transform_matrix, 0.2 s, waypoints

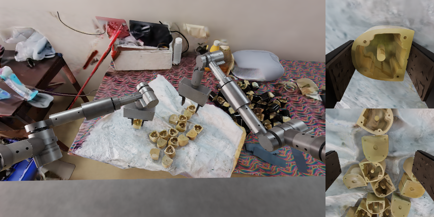R 595 -165 112, 0 0 -100, -59 -81 0, 78. L 531 128 48, 2 20 -98, -5 -98 -20, 46. Base. Camera 87 -3 798, 59 -1 -81, -2 -100 0
right matrix: 0.807 -0.591 -0.001 0.595 -0.591 -0.807 0.001 -0.165 -0.001 0.000 -1.000 0.112; gripper: 0.078
left matrix: 0.999 -0.047 0.025 0.531 -0.051 -0.978 0.204 0.128 0.015 -0.205 -0.979 0.048; gripper: 0.046
base: 0.000 0.000 0.000

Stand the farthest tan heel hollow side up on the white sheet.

right matrix: 0.819 -0.573 -0.002 0.596 -0.573 -0.819 0.001 -0.166 -0.002 0.000 -1.000 0.109; gripper: 0.077
left matrix: 0.999 -0.047 0.023 0.531 -0.050 -0.977 0.205 0.128 0.013 -0.206 -0.979 0.044; gripper: 0.001
